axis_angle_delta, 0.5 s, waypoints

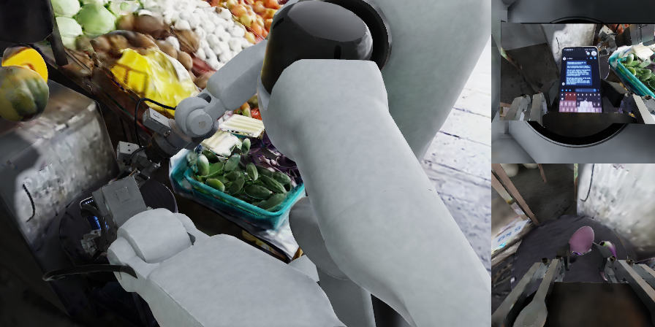R 534 204 -28, 45 62 -64, 81 -59 -1, 40. L 293 340 138, 77 -21 -61, -28 -96 -2, 78. Camera -181 541 687, 48 -58 -66, -77 -63 0

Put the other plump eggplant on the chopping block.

right position: 0.4 0.4 -2.4; rotation: -0.97 0.20 -0.15 0.3; gripper: 2.0
left position: -0.1 0.0 0.0; rotation: 0.37 0.36 -0.86 0.1; gripper: 6.1
